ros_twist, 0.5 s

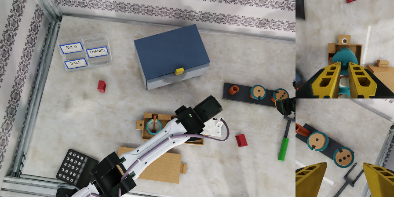R 469 -416 97, 48 21 -85, 46 -89 4, 79. L 309 -75 89, 3 -28 -96, -100 -7 -1, 13. Camera 188 83 946, 24 3 -97, 13 -99 0

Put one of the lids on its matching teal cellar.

right_twist: {linear: {x: 0.000, y: 0.000, z: 0.000}, angular: {x: 0.00, y: 0.00, z: 0.00}}
right_gripper: {position: 0.079}
left_twist: {linear: {x: 0.001, y: -0.002, z: -0.020}, angular: {x: 0.02, y: 0.02, z: 0.00}}
left_gripper: {position: 0.000}
